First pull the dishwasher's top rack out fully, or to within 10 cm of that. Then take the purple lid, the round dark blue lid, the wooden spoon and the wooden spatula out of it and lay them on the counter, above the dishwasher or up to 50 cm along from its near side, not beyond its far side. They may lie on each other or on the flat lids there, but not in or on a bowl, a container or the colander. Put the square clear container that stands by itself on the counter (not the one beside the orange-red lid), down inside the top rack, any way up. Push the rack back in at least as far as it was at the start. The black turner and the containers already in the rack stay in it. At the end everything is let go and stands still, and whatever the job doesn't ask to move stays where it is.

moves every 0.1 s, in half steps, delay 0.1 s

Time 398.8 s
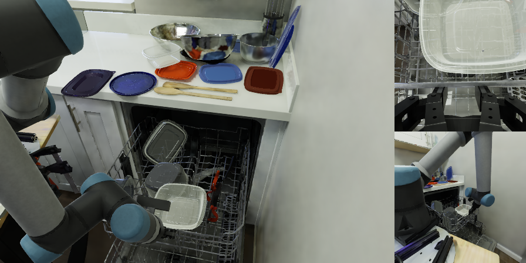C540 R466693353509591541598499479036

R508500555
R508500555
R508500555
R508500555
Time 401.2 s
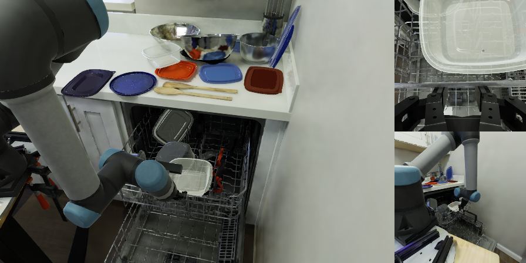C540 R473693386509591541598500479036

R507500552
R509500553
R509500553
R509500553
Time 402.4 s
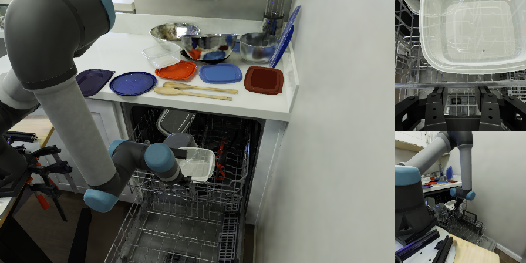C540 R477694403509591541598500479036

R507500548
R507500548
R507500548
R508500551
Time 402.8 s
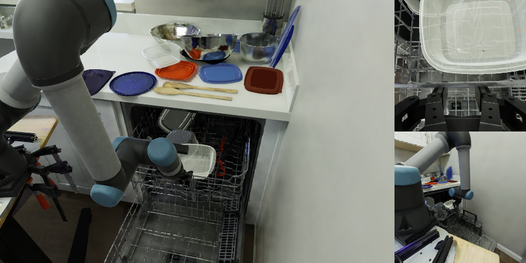C540 R478694408509591541598500479036

R508500551
R507500552
R509500553
R509500553
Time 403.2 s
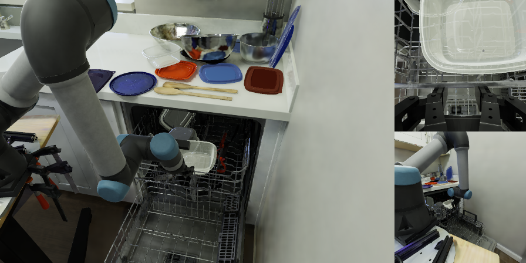C540 R479694414509591541598500479036

R508500546
R508500546
R508500546
R507500548
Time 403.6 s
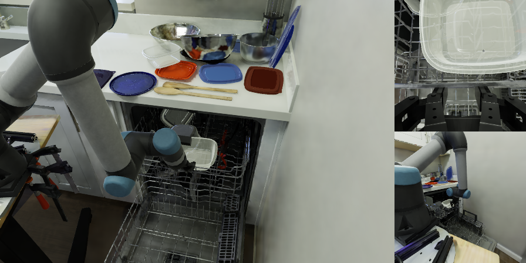C540 R480694419509591541598500479036

R508500551
R508500551
R507500552
R509500553
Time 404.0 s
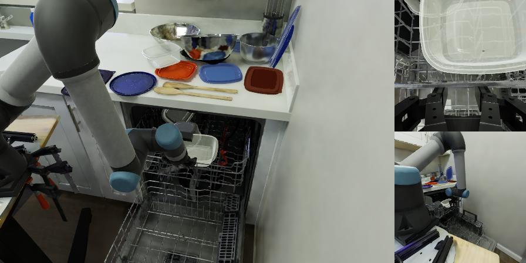C540 R481693425509591541598500479036

R508500546
R508500546
R508500546
R507500548
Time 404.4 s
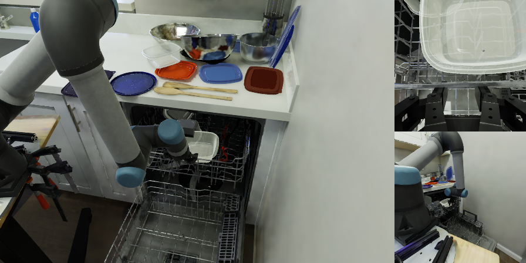C540 R482693430509591541598500479036

R508500551
R508500551
R508500551
R507500552
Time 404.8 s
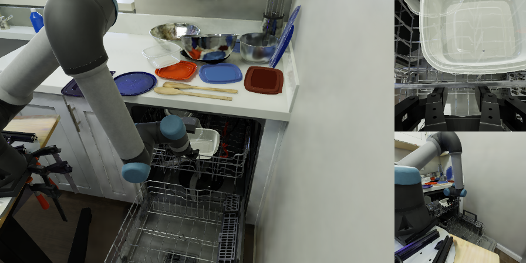C540 R484693436509591541598500479036

R506500545
R501492526
R499484506
R495478488
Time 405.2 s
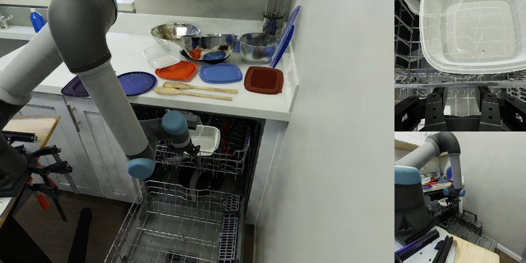C540 R484693440509591541598500479036

R494470478
R494466471
R491468472
R492466470
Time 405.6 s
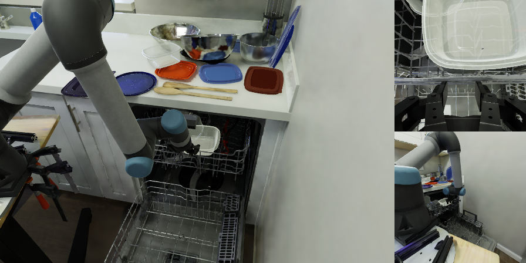C540 R484690437509591541598500479036

R490466469
R491466467
R490464465
R490464465
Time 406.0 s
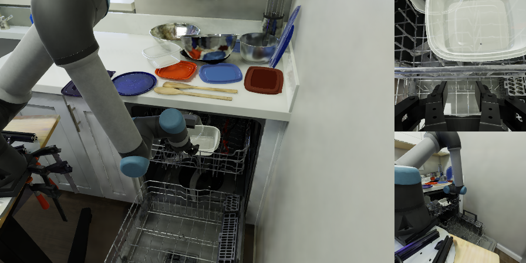C540 R483686433509591541598500479036

R491466467
R492474477
R495482485
R497490494
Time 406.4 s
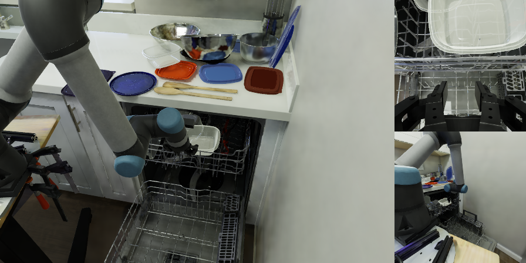C540 R482683430509591541598500479036

R498494496
R498496499
hold
hold
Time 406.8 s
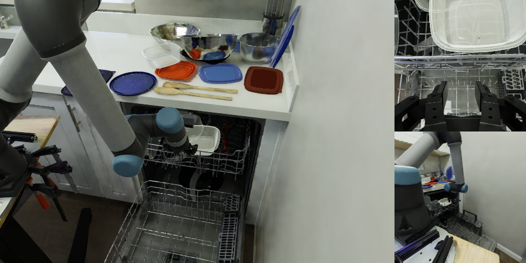C540 R482682429509591541598500479036

hold
hold
hold
hold
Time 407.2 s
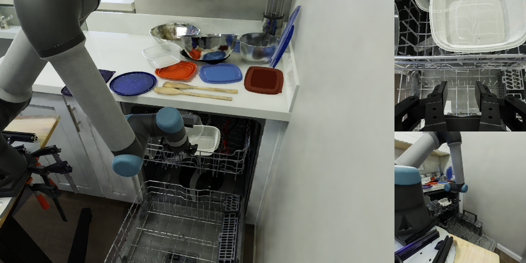C540 R482682429509591541598500479036

hold
hold
hold
hold
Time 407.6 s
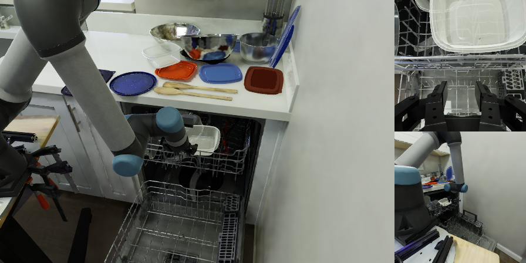C540 R482682429509591541598500479036

hold
hold
hold
hold
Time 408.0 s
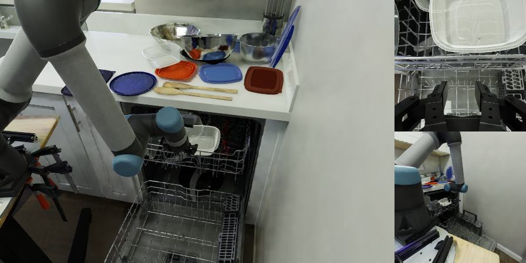C540 R482682429509591541598500479036

done
